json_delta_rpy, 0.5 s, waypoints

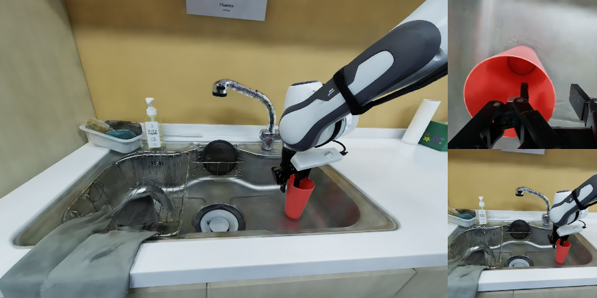R 663 58 -56, 1 -13 -99, -14 98 -13, 49. Camera 220 361 313, 89 -12 -44, -11 -99 5

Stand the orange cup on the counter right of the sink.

{"arm": {"position": {"x": -1.0, "y": 0.3, "z": 1.1}, "rotation": {"roll": 0.0, "pitch": 0.0, "yaw": 0.1}, "grip": 0.11}}
